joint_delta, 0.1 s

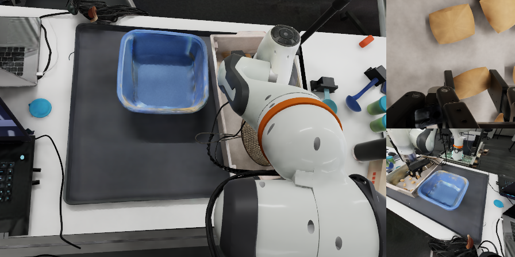R joints 11 35 -24 -106 9 138 84, 625 -144 38, -3 -11 -99, 98 -19 -1, 36. Camera 299 200 855, 23 -16 -96, -3 -99 16

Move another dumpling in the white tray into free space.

R508512493497491517516499
